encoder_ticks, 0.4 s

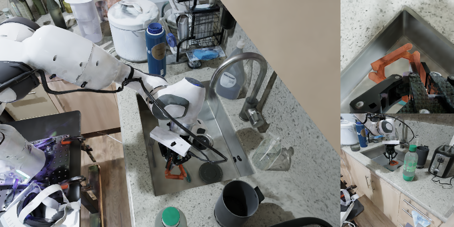R joints -17 33 6 -99 -28 113 -36, 566 -199 26, -32 -32 -89, -65 76 -4, 11. Camera 472 -564 822, 16 60 -79, 97 -25 0
1860,2419,2118,920,1726,3333,1637,11

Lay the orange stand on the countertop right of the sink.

1793,2480,2088,1083,1748,3270,1484,0
